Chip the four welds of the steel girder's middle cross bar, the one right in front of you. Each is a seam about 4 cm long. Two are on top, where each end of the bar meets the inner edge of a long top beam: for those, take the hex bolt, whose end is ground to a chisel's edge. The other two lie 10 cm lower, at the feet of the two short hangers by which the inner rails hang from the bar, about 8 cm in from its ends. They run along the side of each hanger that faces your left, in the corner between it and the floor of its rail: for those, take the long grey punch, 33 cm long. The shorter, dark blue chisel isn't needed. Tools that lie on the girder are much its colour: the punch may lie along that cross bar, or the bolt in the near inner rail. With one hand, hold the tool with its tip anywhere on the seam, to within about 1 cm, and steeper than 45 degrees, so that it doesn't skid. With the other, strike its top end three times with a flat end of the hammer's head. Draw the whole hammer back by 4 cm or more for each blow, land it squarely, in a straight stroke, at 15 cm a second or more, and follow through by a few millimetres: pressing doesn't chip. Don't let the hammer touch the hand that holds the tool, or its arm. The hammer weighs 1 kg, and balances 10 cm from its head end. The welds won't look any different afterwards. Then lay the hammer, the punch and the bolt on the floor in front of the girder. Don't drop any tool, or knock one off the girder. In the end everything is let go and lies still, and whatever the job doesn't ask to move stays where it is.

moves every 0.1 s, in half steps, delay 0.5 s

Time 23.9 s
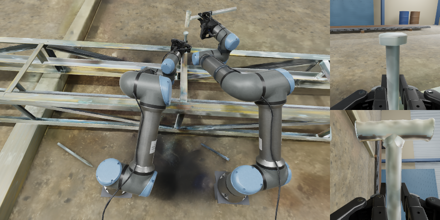C557 R551650522453504588500400504022 L534687512541511591591498459018

R502614496 L500508500
R500468502 L500508500
R498390502502500498476 L502508500
R500410498502500500477 L502508502
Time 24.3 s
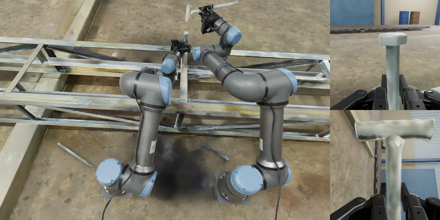C557 R551642522453504588500400504022 L534687512541511591591498459018

R500532496500500500477 L500508502
R500624494 L500508500
R500574496 L500508500
R498450500 L500508500
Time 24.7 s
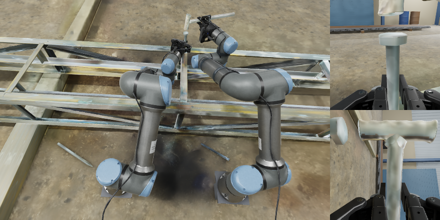C557 R551653522453504588500400504022 L534687512541511591591498459018

R498388502500500500476 L500508502
R498408500502500500477 L500508500
R500532496502500500477 L500508500
R502624492502500500477 L500508500
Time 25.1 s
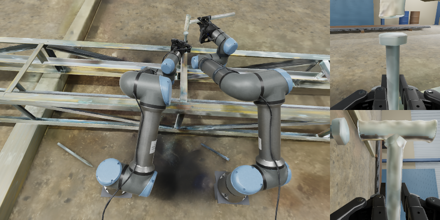C557 R551659522453504588500400504023 L534687512541511591591498459018

R502606494 L500508502
R500510500 L500508502
R498456500500498500476 L502508502
R498458498502498500477 L500508500
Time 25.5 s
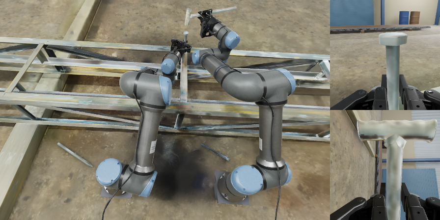C557 R551647522453504588499400504022 L534687512541511591591498459018

R500480498500500500477 L500508500
R502486498500500500477 L500508500
R502492498 L500508500
R498496498 L500508500
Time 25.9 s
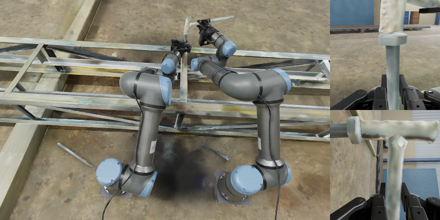C557 R551660522453504588499400504022 L534687512541511591591498459018

R500496500 L500508500
R500496500 L500508502
L500508502
L500508502
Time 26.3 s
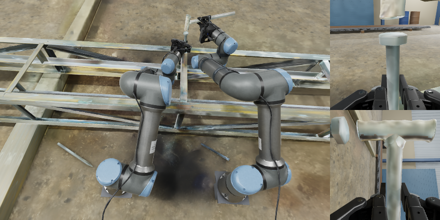C557 R551656522453504588499400504022 L534687512541511591591498459018

L500508500
R500484498 L498496498
R500468498 L496484496
R497432482500500498490 L476468469490494499490
R492408466498498496490 L459452446484488499490
R486408423495496488490 L435454412474480499490
R480426393493494484490 L424466394470478500490
R476446369493492480490 L415478377466476498490
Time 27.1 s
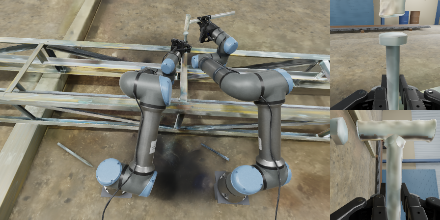C557 R551655522453504588499400504022 L534687511541511591591498459018

R479450371495492482490 L413484377468476496490
R479460377495490480490 L411488375468474496490
R479458383497490482490 L411490373470474496490
R482462393497490482490 L408488369470474498490
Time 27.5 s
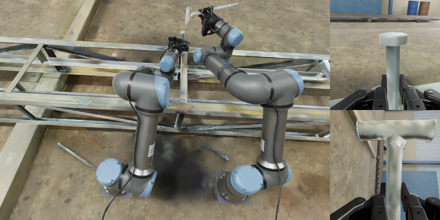C557 R549640513452508587495400506022 L526681500533523592594493468018

R482466397497492486490 L408490369472474496490
R485474409497492486490 L408490369472472496490
R483476413499492488490 L408490369474472496490
R488480423501494490490 L408492367474472496490
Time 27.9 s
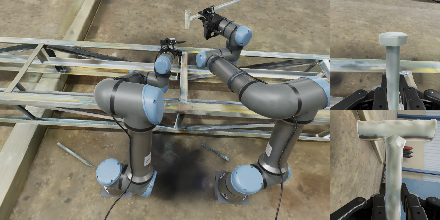C557 R545631489448517584482402509022 L510679477519542589598486486018

R486482427502494492490 L406494367476472495490
R488484437500494494490 L406498369476470495490
R489484441500494494490 L404500369478470495490
R491486446500494494490 L404506371478470495490
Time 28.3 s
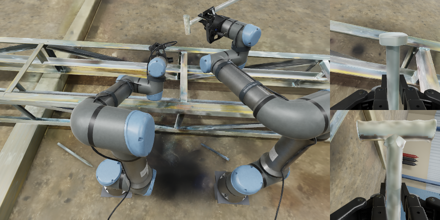C557 R542624471446523581473404509022 L493678453506558581598483506018

R491488448502494494490 L402510371478468495490
R494494468 L401520375478466495490
R495498484 L399528376478464495490
R498504498 L397542384478462497490
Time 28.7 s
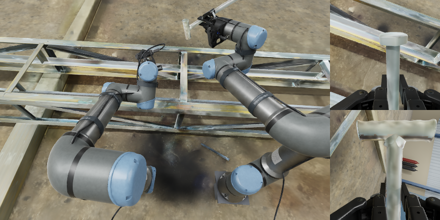C557 R540620458444525579468406507022 L476678428493570571595483526018

R498504500 L397552388478460497490
R500504500 L398570400480458497490
L398582406480458497490
L401598420480460497490
